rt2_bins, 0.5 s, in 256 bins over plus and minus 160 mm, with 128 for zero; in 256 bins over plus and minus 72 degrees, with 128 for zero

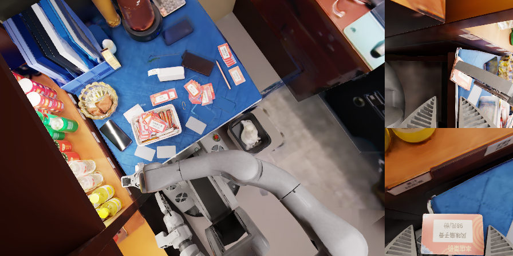R 460 217 27, 14 31 -94, 90 -44 -1, 98. L 327 189 59, 80 6 -59, 59 1 81, 29. Camera 432 -63 1080, 8 -6 -100, -56 -83 0

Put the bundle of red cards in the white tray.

0 128 128 124 128 128 128 43 128 128 128 128 128 128 190
